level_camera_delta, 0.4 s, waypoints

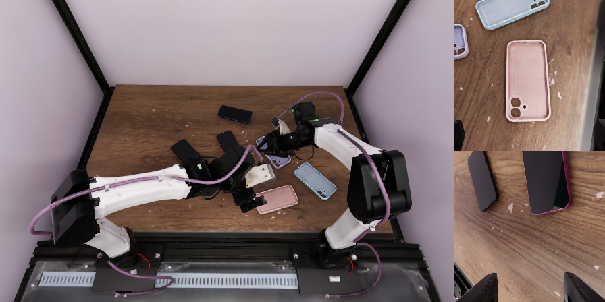R 129 724 474, -71 69 14, 70 69 18, 41. L 95 680 310, 66 73 18, 26 0 -97, 88. Camera 845, 0 84 54, 100 -1 0

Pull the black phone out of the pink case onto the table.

R499495502501500501501 L499503499500500501501
